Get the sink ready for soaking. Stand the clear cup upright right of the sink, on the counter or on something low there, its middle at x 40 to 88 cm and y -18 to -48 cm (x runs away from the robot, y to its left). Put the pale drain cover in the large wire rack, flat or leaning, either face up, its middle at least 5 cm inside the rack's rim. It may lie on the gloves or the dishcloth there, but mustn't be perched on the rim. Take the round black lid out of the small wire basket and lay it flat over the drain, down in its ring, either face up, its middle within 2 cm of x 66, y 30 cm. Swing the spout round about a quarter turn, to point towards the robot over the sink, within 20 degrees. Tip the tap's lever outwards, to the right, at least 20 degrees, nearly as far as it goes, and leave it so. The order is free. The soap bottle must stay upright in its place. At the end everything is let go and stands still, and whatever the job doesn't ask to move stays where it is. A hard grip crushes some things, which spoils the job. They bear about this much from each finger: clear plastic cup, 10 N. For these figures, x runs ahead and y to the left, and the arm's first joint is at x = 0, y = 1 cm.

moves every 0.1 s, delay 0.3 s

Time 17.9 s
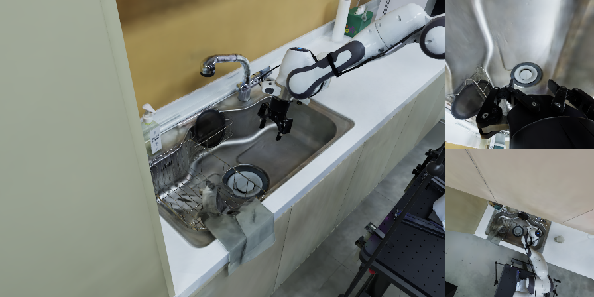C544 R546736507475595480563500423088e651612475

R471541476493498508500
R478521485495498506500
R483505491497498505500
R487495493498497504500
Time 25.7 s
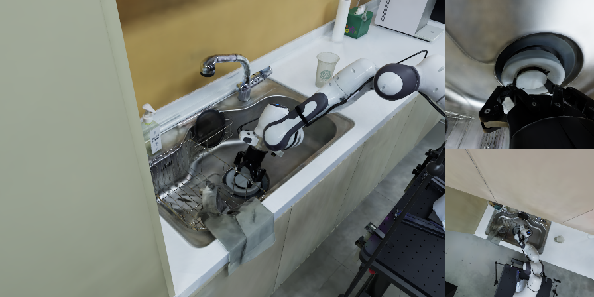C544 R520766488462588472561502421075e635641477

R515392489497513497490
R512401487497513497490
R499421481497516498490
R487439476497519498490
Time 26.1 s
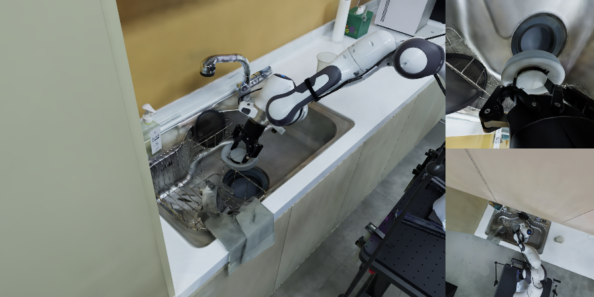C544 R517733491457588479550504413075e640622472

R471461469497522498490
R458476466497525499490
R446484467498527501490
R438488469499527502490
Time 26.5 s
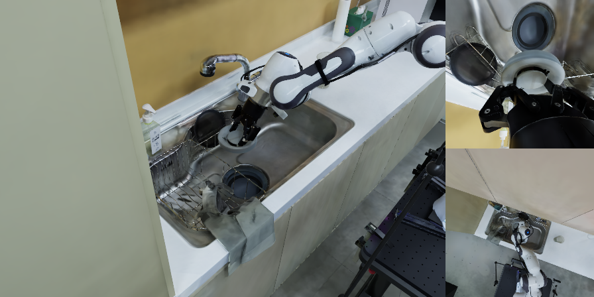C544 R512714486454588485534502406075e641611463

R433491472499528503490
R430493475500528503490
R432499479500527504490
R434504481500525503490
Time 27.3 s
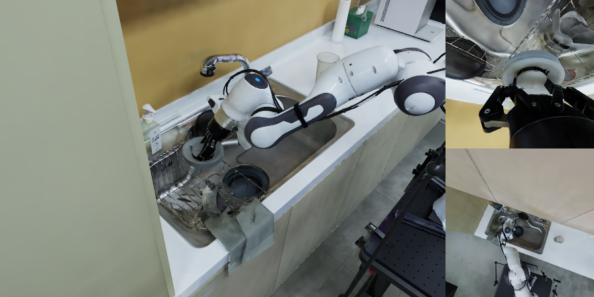C544 R481713467450586509484501401075e623625440

R486557509499505501490
R490556510499503501490
R491542510499503502490
R491529509499502502490
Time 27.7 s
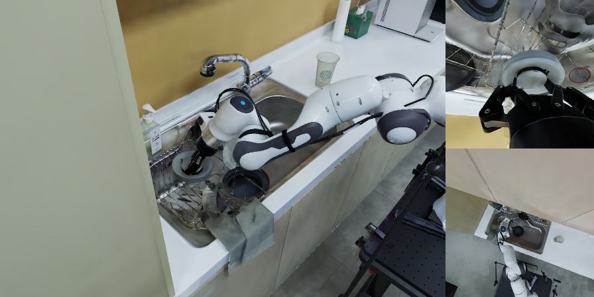C544 R473730463452586514474501403075e616644435

R491514509499502502490
R492504509499502502490
R493496510498503502514
R495493510498503501514
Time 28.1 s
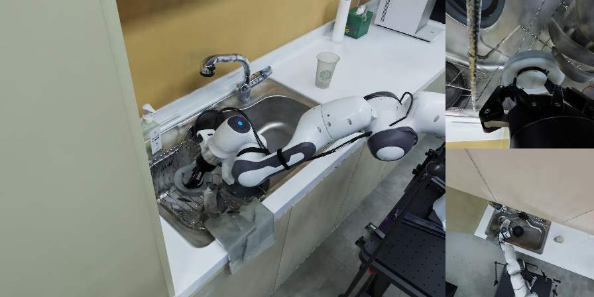C544 R473745463452586515474502404075e615657436

R496491510498503501514
R498492510498502500508
R499493510
R500495510498502499500
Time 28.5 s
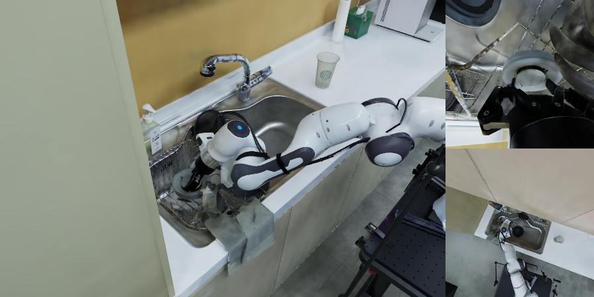C544 R471746463450585515474502404089e615661436

R501496508
R501498504
hold
R500500497
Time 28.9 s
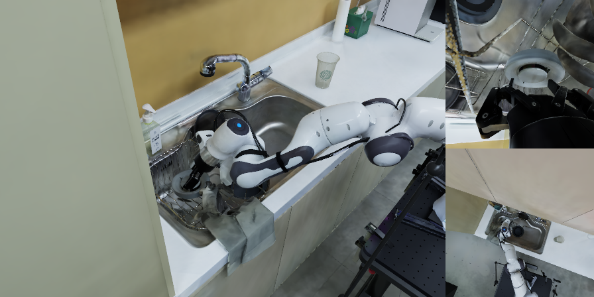C544 R471744466450585516472502404088e615662437

R500501497
R500501498
hold
hold
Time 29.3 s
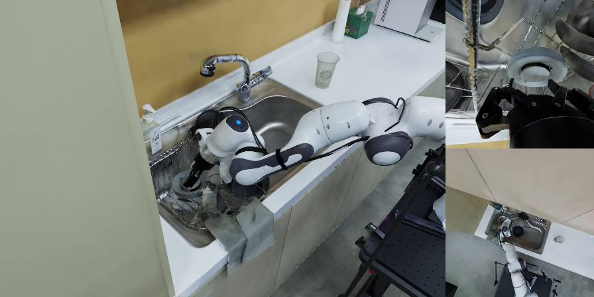C544 R471744466451586515472500404088e615662438

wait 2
R501491500
R501482500
R503462500
R505444500
R512433503498505500488
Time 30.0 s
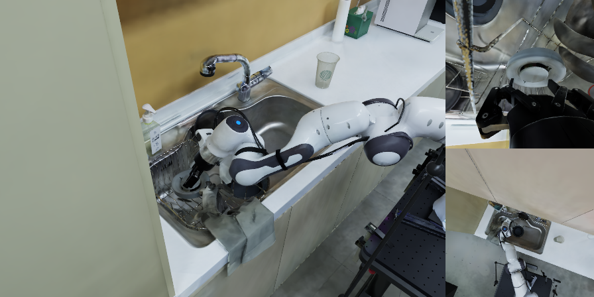C544 R471744466451586515472500404088e615660438

R520430505496509500488
R534436515490522501490
R546443525485533503500
R554453536480542507500
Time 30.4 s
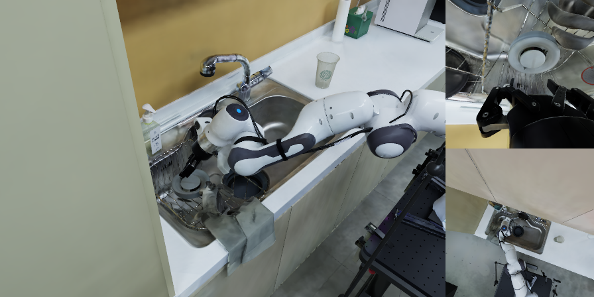C544 R468726467448584515469498405076e616650437

R558460542476548510500
R559472549474550513500
R557481553473551516500
R552492557472550519500
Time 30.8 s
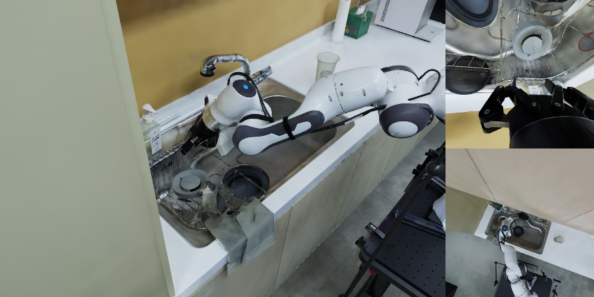C544 R475710477448583520438480424076e619633437

R548499560472550521500
R544505563472549523500
R541507566473549524500
R539508567474549524500
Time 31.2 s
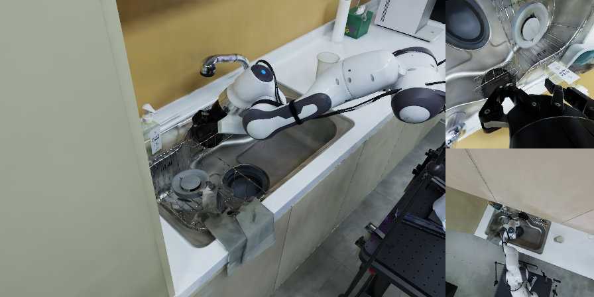C544 R485705492445580525418455464076e623623437

R536508568474549524500
R529506556479540520500
R523505545484532517500
R516502528491521511500
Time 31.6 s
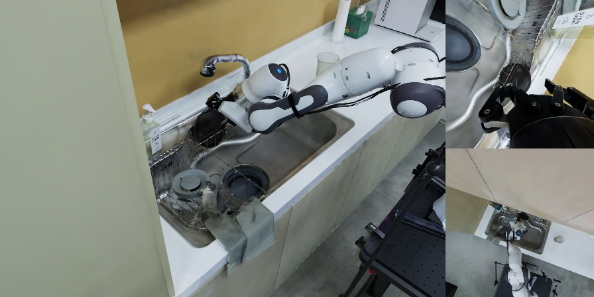C544 R495708514441574532430433526076e624623441

R510499516496513507500
R507497509498507505500
R506496507500505504500
R506496507500504503500
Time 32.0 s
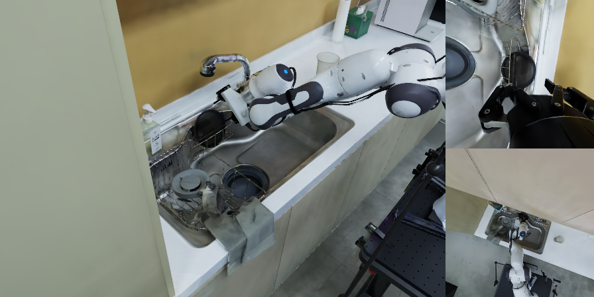C544 R499711524441572537447431549076e624624443

R506496506500504503500
R506498505500503502500
R506499503
R505501502
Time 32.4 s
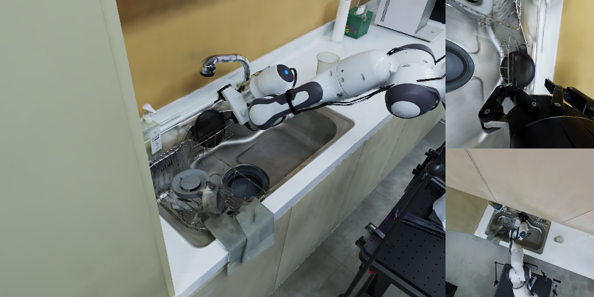C544 R499710525440571538450430551076e624625443

R504501500
R503500500
R502499499
R501498499
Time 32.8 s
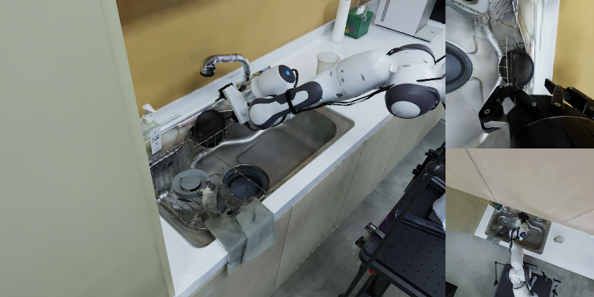C544 R500710526440570539452429552076e624625443

R501498499
R501498499
R501498499
R501499499
R501499499
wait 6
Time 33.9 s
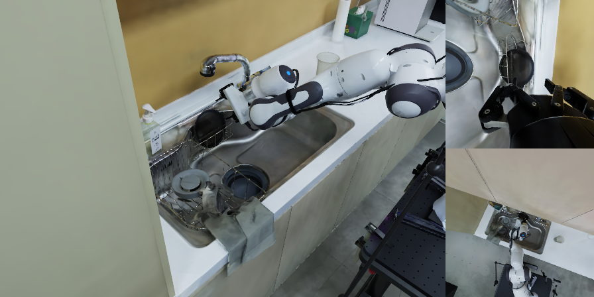C544 R501709526440570539452429552076e623625443

R496506502
R492511505
R481524512
R470536519
R461544527
R455550532
R457545529
R460538524502500502500
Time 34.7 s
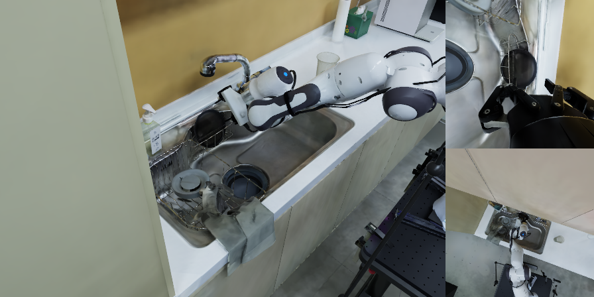C544 R499714527441571538450431552076e622629444

R467528516502500502500
R472519511502499503500
R479512506501499503500
R484508504
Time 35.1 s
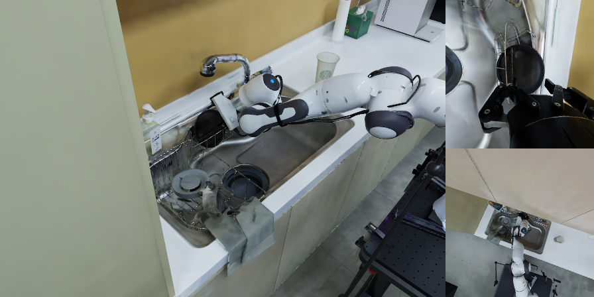C544 R491725534442572539450431553076e618647449

R492505501
R497504497
R505502490
R512499483
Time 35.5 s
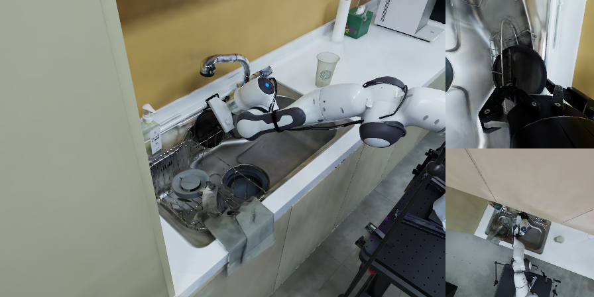C544 R487728536441571539451430552076e618656451

R521497474
R528494467499500498500
R534495462496500496500
R538498459494500494500
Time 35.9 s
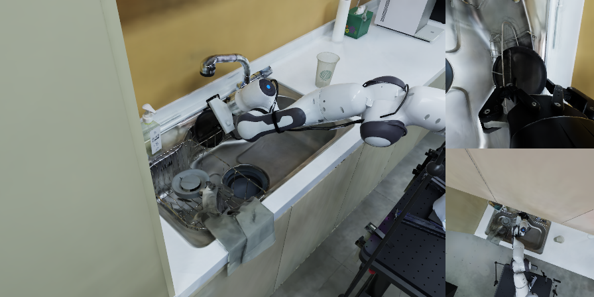C544 R488728534440569540452429551076e618653450

R536504463492499492500
R533510467490499490500
R526513477492499492500
R519514484494499493500
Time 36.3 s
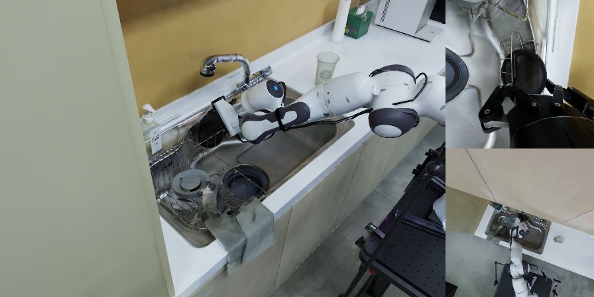C544 R494724525441571538451431553076e619639444

R514516490496499495500
R510516491497499496500
R507517492497499496500
R506517493497499497500
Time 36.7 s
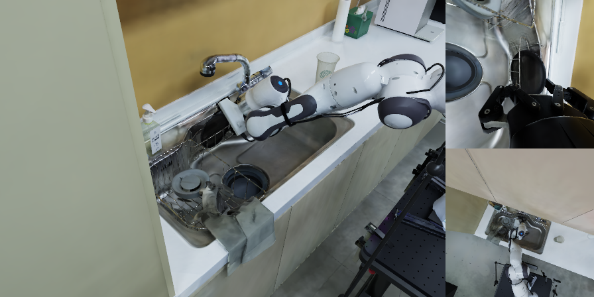C544 R499723521444575535448436556076e620631442

R505516493497499497500
R505516493497499497500
R505516494497499497500
R505516494497499497500
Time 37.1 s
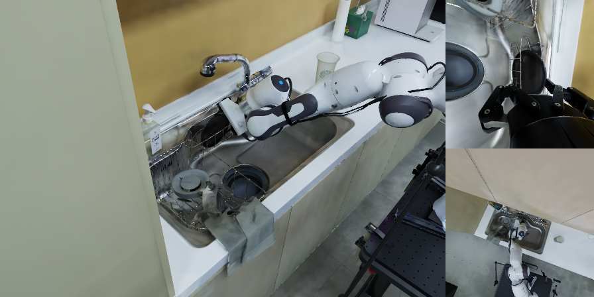C544 R500723521445576535448436557076e621630442

R504516494498499497500
R504516494498499497500
R504516494498499497500
R504516494498499497500
R504516494498499497500
R504516494498499497500
R504512494498499497500
R505508493498499497500
R506507492498499497500
R506505492498499498500
R507506491
R507507491
R507508491
R507509491
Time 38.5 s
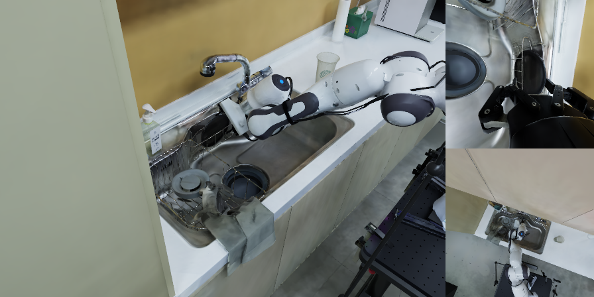C544 R501723519446577534447438557076e621629441

R505509493
R503508495
R501507497
R500506499
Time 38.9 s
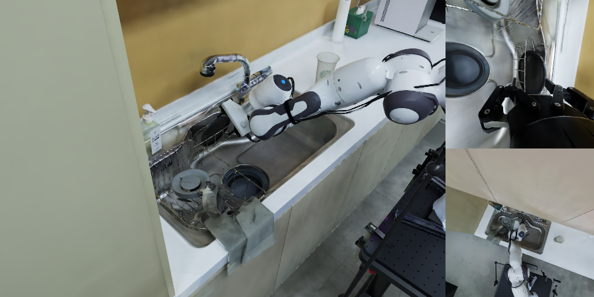C544 R503723517446578533446439557076e622627441

R500506500
R499506500
R499505501
R498505501
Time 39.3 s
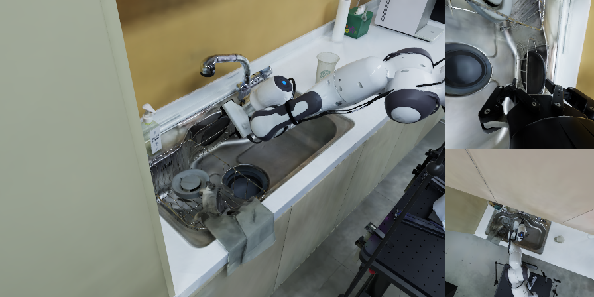C544 R504724516447578532445439557076e622626440

R498505501
R498503502
R495497506
R493491508
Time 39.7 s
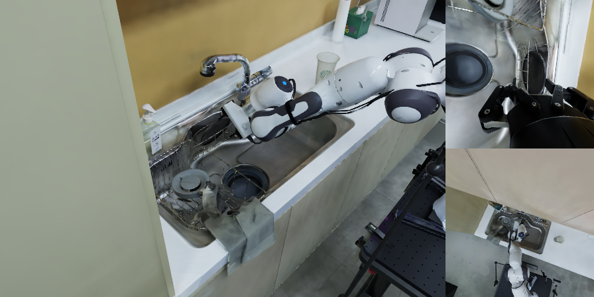C544 R505726515447579531445440558076e622626440

R493490507
R494492505
R495495503
R497499501
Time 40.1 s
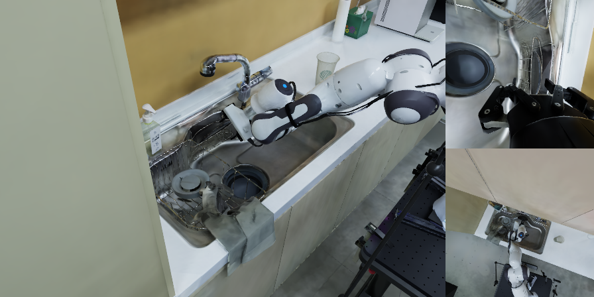C544 R505726516447579532445439558076e622627440

R498501500
R499502499
R499502500
hold
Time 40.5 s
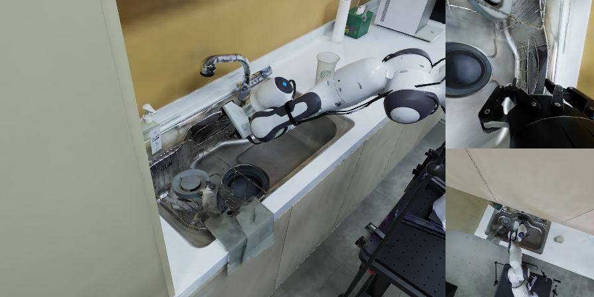C544 R503725517446578532446439557076e622627441

hold
hold
hold
hold
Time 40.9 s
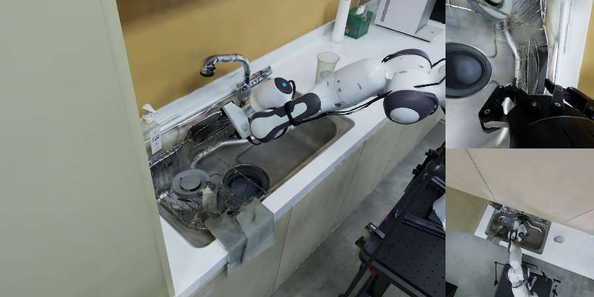C544 R503725517446578532446439557076e622627441

R498501502
R496503505
R493505507
R492507508
R494506506
R496505503
R497503501
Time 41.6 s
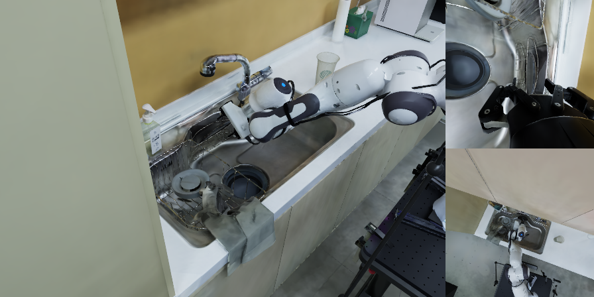C544 R502726518446577533446438557076e621629442

R498501499
hold
hold
hold
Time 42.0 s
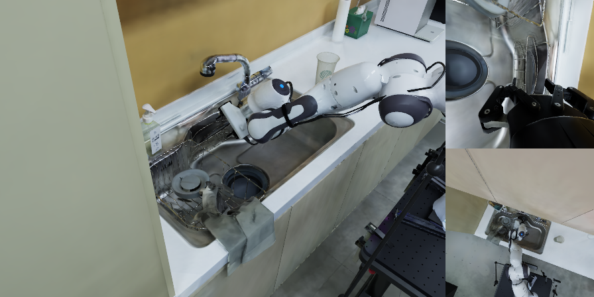C544 R501727519445577533446437556076e621631442

hold
hold
hold
hold
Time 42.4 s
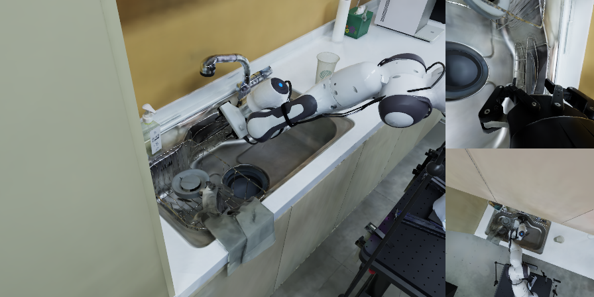C544 R500727519446577532446438557076e621631442

hold
hold
R500500499500500499460
R501500499500500499460
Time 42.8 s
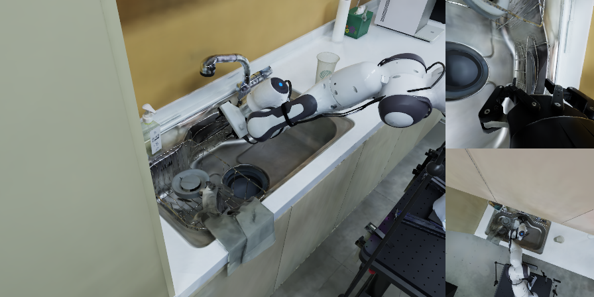C544 R501727519446578532446439558076e621631443

R501500500500500499460
R500500500500500500460
R500500500500500500460
R500500500500500500460
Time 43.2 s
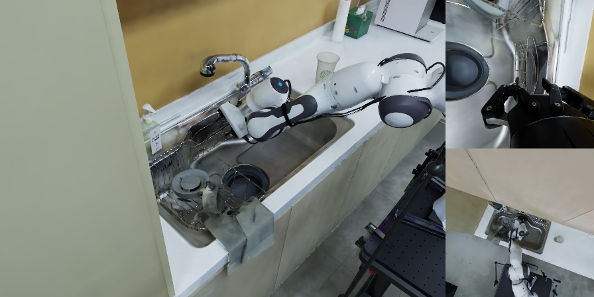C544 R501727519446578532446439558055e621631442

R500500500500500500465
R500500500500500500474
R501501500500500500483
R502504498500500500491
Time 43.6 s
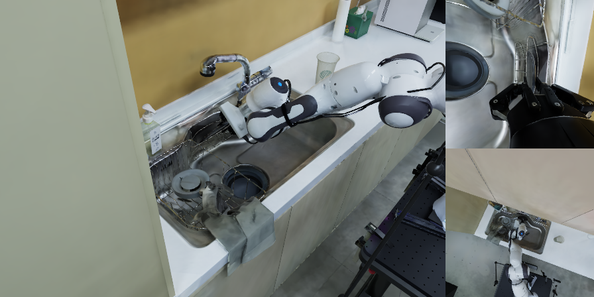C544 R501727519446578532446439558022e621631442

R502504499500500500491
R502503499500500500491
R502503499
R502503499
R502503499
R502503499
R504499498
R507495496
R513484492
R520473488
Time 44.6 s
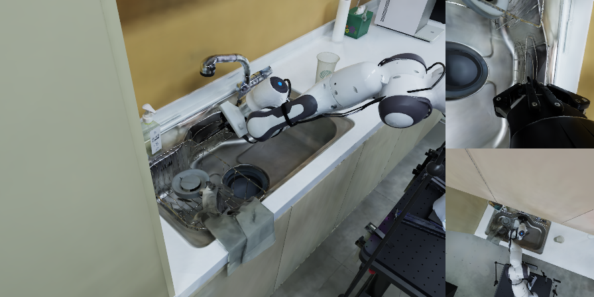C544 R500726519446578533446438557009e621631442

R530456482498500498491
R538440476497500498491
R543436472497494496491
R546438471498488495491
